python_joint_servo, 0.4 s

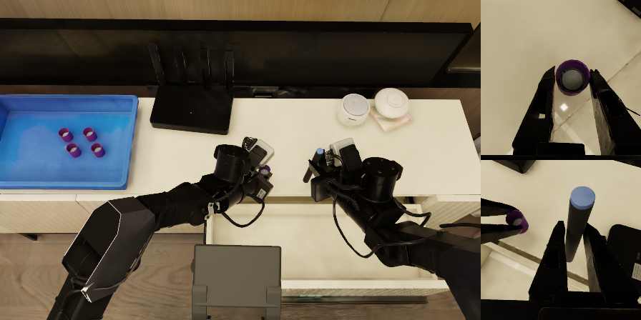R joints 20 93 -59 -32 1 -7, 488 -163 164, 78 39 -49, 41 -91 -5, 14. L joints -48 129 -110 -4 13 16, 503 -56 81, 60 -50 -63, -64 -77 0, 25. Camera 150 1 854, 44 0 -90, 3 -100 2
right.servo_j([0.358, 1.625, -1.025, -0.552, 0.019, -0.126])
right.gripper.move(0.014)
left.servo_j([-0.843, 2.259, -1.919, -0.062, 0.235, 0.275])
left.gripper.move(0.025)

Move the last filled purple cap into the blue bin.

right.servo_j([0.339, 1.590, -1.054, -0.409, 0.056, 0.046])
right.gripper.move(0.000)
left.servo_j([-0.765, 2.114, -1.757, -0.081, 0.243, 0.232])
left.gripper.move(0.019)
